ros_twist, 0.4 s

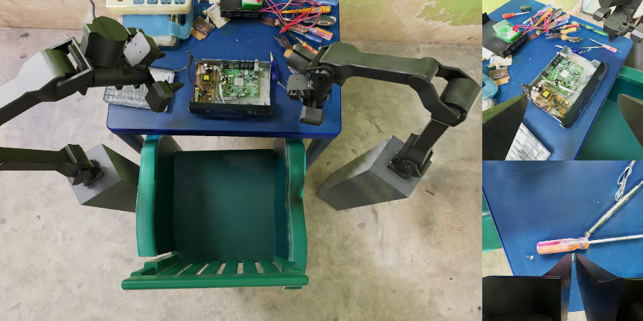R 195 -202 43, 2 2 -100, 97 -23 1, 3. L 186 173 268, 38 -64 -67, -86 -51 -1, 86. Camera -176 10 897, 22 0 -98, -2 -100 -1

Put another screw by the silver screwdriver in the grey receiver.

right_twist: {linear: {x: 0.137, y: 0.189, z: 0.062}, angular: {x: 0.47, y: -0.21, z: -0.41}}
right_gripper: {position: 0.002}
left_twist: {linear: {x: 0.000, y: 0.000, z: 0.000}, angular: {x: 0.00, y: 0.00, z: 0.00}}
left_gripper: {position: 0.086}
